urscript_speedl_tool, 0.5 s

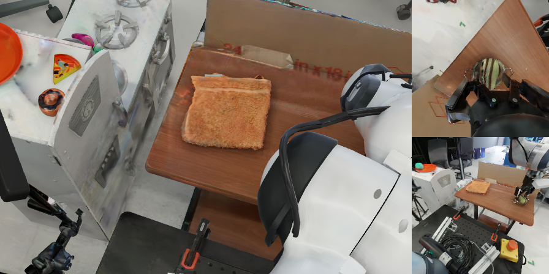R 385 1006 446, -2 100 -2, -89 -2 -46, 68. Camera 1044, 0 90 44, 100 0 0

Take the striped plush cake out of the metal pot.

speedl(in_tool([0.000, 0.000, -0.002, 0.00, 0.00, 0.00]), a=5)
rq_move(60)
